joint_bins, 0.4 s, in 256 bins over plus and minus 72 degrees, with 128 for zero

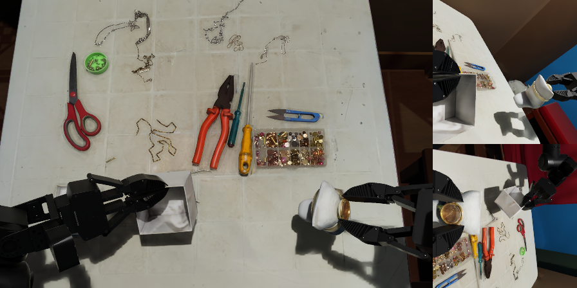R joints 46 -56 -28 -148 -34 25 49, 261 -141 192, 20 84 -50, 97 -23 1, 33. L joints 30 33 15 -120 -2 -29 -59, 303 158 147, 36 -87 -32, -79 -11 -61, 2. Camera 155 12 877, 29 7 -95, 2 -100 -6

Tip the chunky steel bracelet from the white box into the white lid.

128 128 128 128 128 128 128 0 133 109 159 149 108 80 149 0
